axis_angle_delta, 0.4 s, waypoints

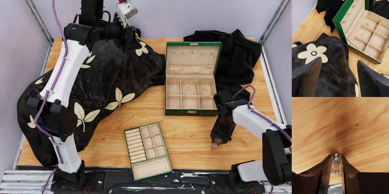R 170 -254 12, 3 -4 -100, -49 -87 2, 18. L 444 73 330, 40 -81 -42, -89 -45 1, 61. Camera -147 11 952, 49 3 -87, 1 -100 -3

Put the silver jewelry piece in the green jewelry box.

right position: 0.3 0.2 0.2; rotation: 0.52 -0.82 0.26 0.7; gripper: 0.0
left position: 0.0 0.0 0.0; gripper: 6.0
